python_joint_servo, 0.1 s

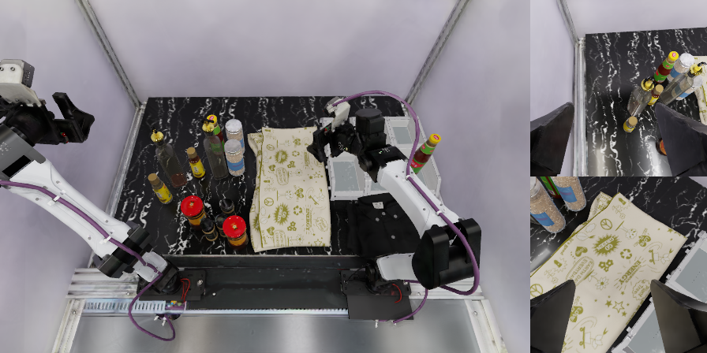R joints 15 76 60 -12 -25 -11, 367 -141 232, 67 61 -42, 67 -75 -2, 81. L joints 55 82 127 -78 57 28, 249 439 475, 95 -9 -30, -9 -100 1, 86. Camera -189 13 951, 51 1 -86, 0 -100 -1
right.servo_j([0.258, 1.326, 1.048, -0.213, -0.433, -0.197])
right.gripper.move(0.081)
left.servo_j([0.958, 1.430, 2.220, -1.358, 0.990, 0.484])
left.gripper.move(0.086)

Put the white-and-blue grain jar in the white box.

right.servo_j([0.368, 1.425, 1.117, -0.197, -0.471, -0.229])
